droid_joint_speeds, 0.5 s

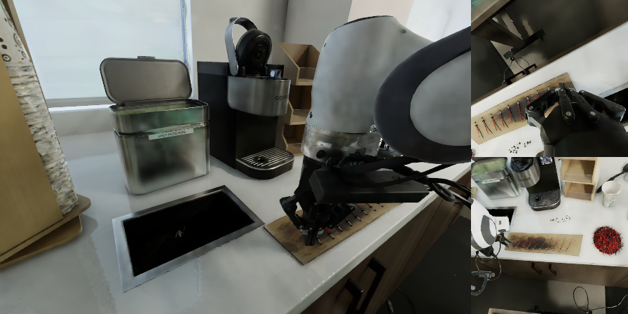R joints 17 3 7 -144 1 147 52, 417 196 35, -2 2 -100, 50 87 0, 6. Camera 262 484 331, 74 -53 -42, -56 -83 4

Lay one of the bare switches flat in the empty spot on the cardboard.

[0.00, 0.07, 0.00, 0.00, -0.02, 0.05, 0.02, 1.00]
